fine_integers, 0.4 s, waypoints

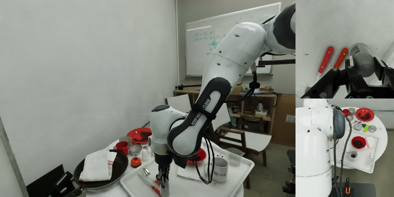R 633 114 126, -1 0 -100, -17 98 1, 33. Camera 385 552 639, 55 -79 -26, -83 -55 -7
63252,11381,12621,2718,-31242,-84,3298

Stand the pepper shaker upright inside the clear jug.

62148,9353,13435,2294,-31300,-90,3
